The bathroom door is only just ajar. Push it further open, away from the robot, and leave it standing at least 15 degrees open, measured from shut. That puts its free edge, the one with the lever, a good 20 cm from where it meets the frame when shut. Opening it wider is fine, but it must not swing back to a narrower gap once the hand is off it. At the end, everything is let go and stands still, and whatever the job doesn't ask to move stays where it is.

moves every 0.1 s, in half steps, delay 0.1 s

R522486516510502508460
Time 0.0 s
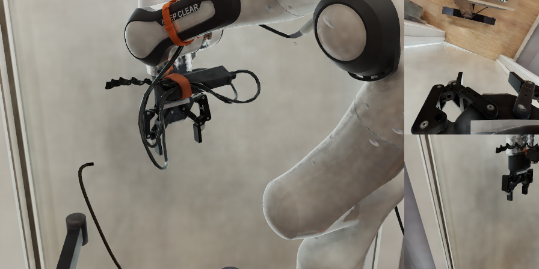C523 R490623517510600502414509449088e563532428

R544474532521506513460
R564460547526508517460
R582452551530508518460
R585450550530506517460
R584452551530504517460
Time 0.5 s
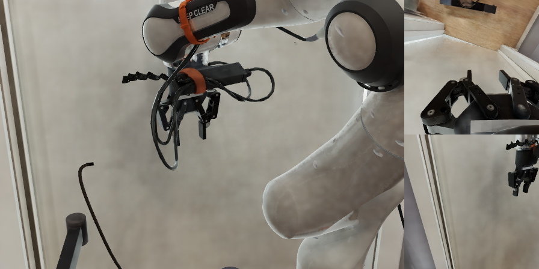C523 R496618524502599511411507454052e566535422

R581454553529504514460
R579456554527502513462
R576458557527502513471
R572458562529504514481
R569460563527504513490
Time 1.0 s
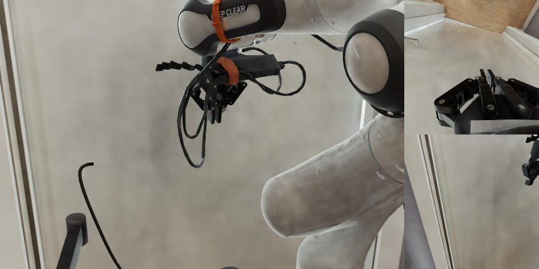C523 R509610535493596526409505460006e571540412

R563464570529504514500
R557464576529504514500
R545472566525502513500
R533480566527504513500
R519484568531506515500
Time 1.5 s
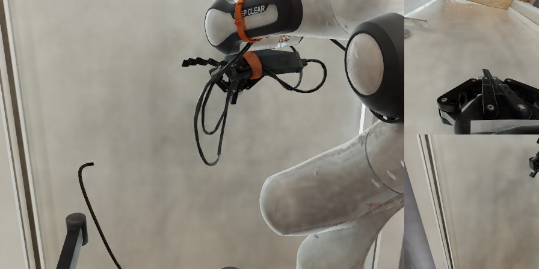C523 R518604548485590542407501464000e572541410

R511492556524504510500
R507498542515502505500
R506500534508500503500
R504498531
R504498531
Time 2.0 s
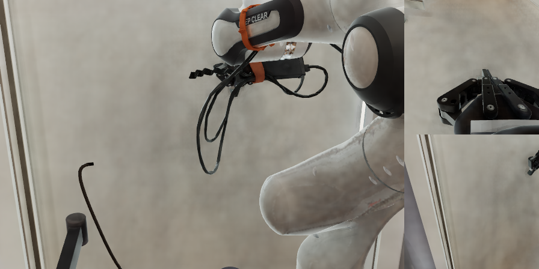C523 R519603556481583552406499467000e572541411

R502496530
R502494532
R501490534501500498500
R502490537
R501490540
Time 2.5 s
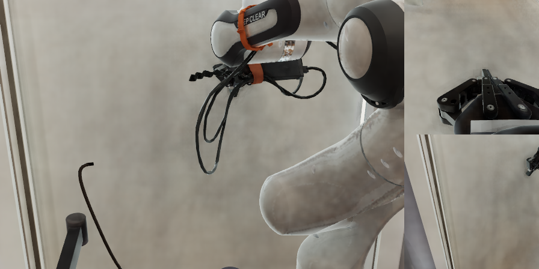C523 R519604559481583552405499467000e571539414

R502490545
R502490551
R500490563503500499500
R497490573
R494490587503502499500
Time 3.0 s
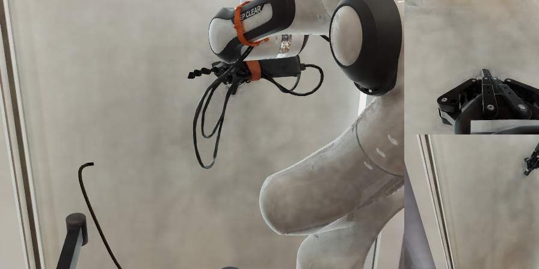C523 R518604563481583552405499468000e569536419

R490490598
R485490613
R480490622
R484490602
R484490598
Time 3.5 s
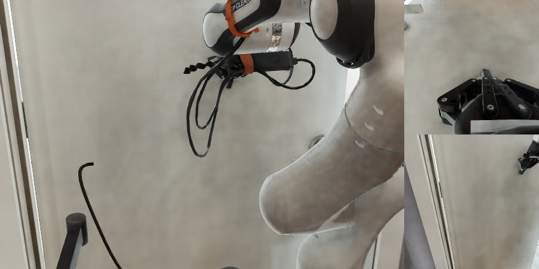C523 R516603574482583552405499469000e565532430

R483490594
R481490587
R481490582
R484492573
R485492563
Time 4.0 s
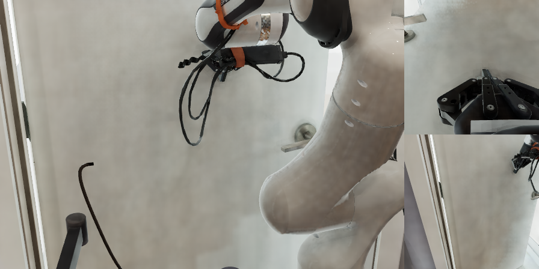C523 R512603588483583553405499470000e560529444

R488492555
R488490547
R490490541
R490490537
R490490535
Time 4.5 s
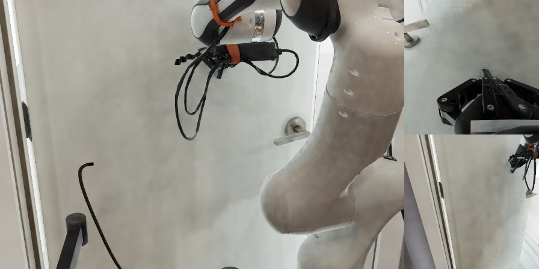C523 R510604595483583553405499470000e557529451

R490490535
R492490531
R494490525
R494492519
R495492515
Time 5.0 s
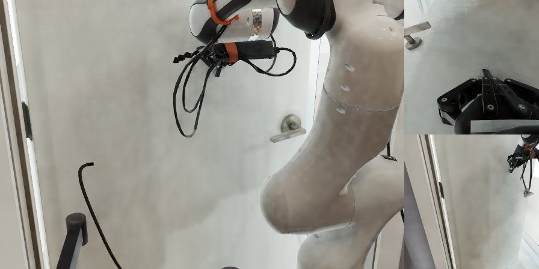C523 R509603597483583553405499470000e556529454

R496492513
R496492511
R497494508
R499498504
hold
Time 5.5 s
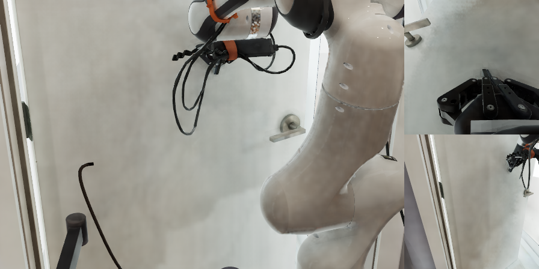C523 R508602599483583553405500469000e556529455

hold
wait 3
R511484472
R519466445
R531444409500500500540
R542430375498500499540
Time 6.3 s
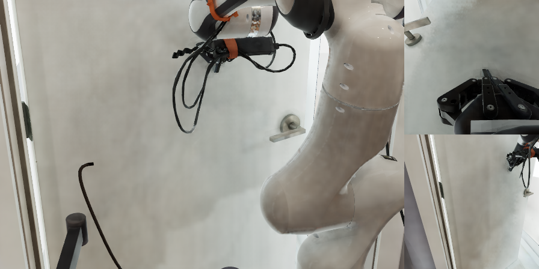C523 R509600599482583554405500469002e557529453

R546432364499500497540
R545442365499500497540
R536468398499500497540
R527492431499500497540
R518510460499500496540
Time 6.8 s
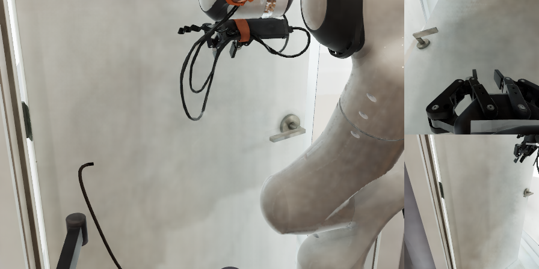C523 R514587582481582554405499468043e563530435

R513518475497500495540
R510518482497502495532
R510512484499502497523
R509508486499502497515
R508502488501502498506
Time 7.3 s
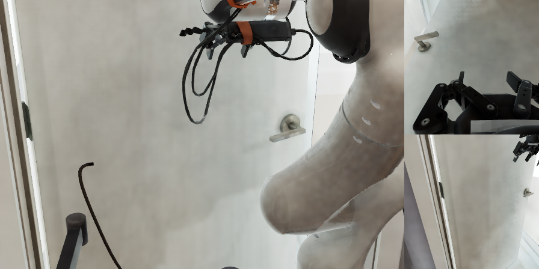C523 R514589579481583553405499468085e564531432

R508498490
R506498494
R503498497
hold
hold
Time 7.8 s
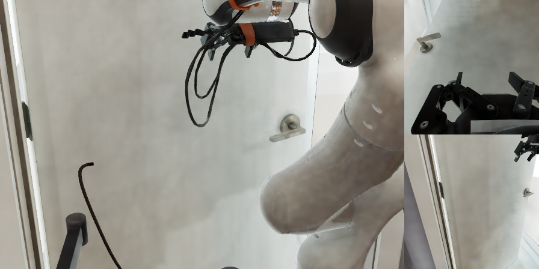C523 R516589578482583553405500468088e565532430

R497502503
hold
hold
hold
hold
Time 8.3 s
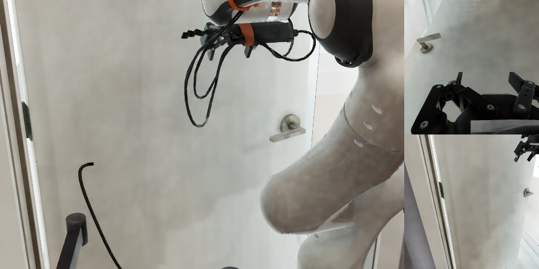C523 R516589578482583553405500469088e564532430

hold
hold
hold
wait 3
R499496502
R499496502
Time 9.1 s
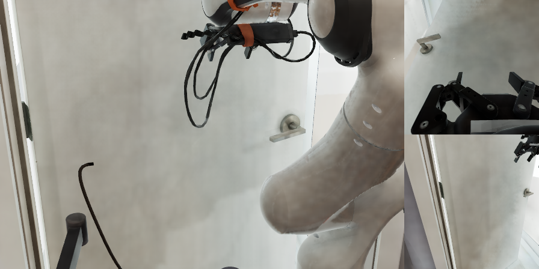C523 R516589578482583553405500469088e564531431

R499496502
R499496502
R499496502
R499496502
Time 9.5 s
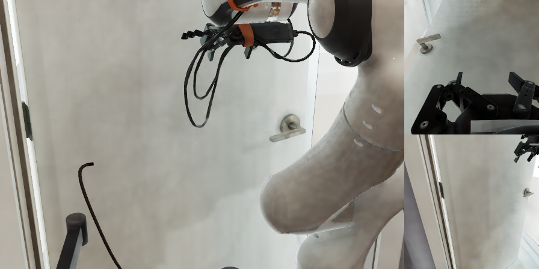C523 R516589578482583553405500469088e564531431

done
